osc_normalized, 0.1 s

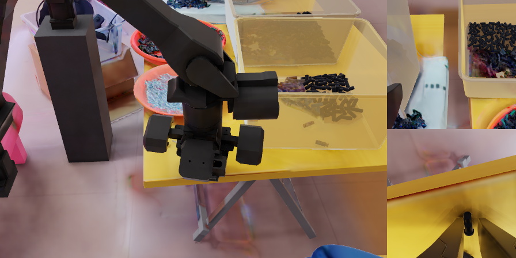R 357 -285 14, 6 30 -95, -97 23 1, 10. L 349 316 304, 79 2 -62, 2 -100 -1, 86. Camera 308 -787 499, 4 77 -64, 100 -6 0

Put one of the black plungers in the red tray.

[0.003, -0.002, 0.004, 0.001, 0.004, 0.000, 1.00, 0.000, 0.000, 0.000, 0.000, 0.000, 0.000, -1.00]
